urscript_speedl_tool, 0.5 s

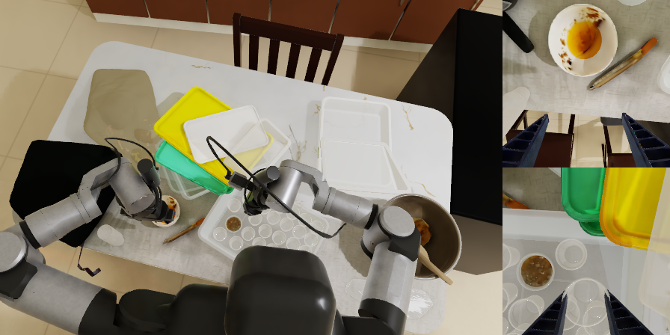R 11 1117 351, -38 91 17, 42 0 91, 39. L -268 1066 271, 0 100 0, 99 0 -11, 78. Camera 1218, 2 92 38, 100 -2 0

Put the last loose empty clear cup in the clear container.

speedl(in_tool([-0.045, 0.000, 0.096, 0.00, -0.01, 0.00]), a=5) # right
rq_move(159) # right
speedl(in_tool([0.000, 0.000, 0.000, 0.00, 0.00, 0.00]), a=5) # left
rq_move(57) # left
